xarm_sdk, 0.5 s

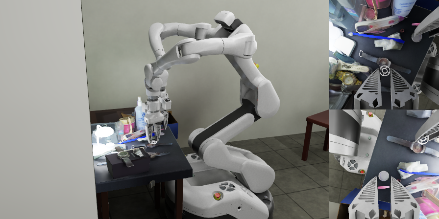R 330 -166 43, 0 0 -100, 98 18 0, 45. L 430 -2 47, 0 0 -100, -97 -24 0, 36. Camera 973 1691 877, -32 -88 -34, -94 34 0
right.set_servo_cartesian([330.5, -166.3, 42.6, -179.8, 0.1, 100.2])
right.set_gripper_position(321)
left.set_servo_cartesian([430.2, -2.2, 46.7, -179.8, 0.0, -75.8])
left.set_gripper_position(252)

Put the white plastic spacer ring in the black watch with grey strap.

right.set_servo_cartesian([330.3, -166.5, 42.6, -179.8, 0.1, 100.3])
right.set_gripper_position(334)
left.set_servo_cartesian([436.4, -12.1, 43.4, -179.8, 0.1, -76.3])
left.set_gripper_position(227)
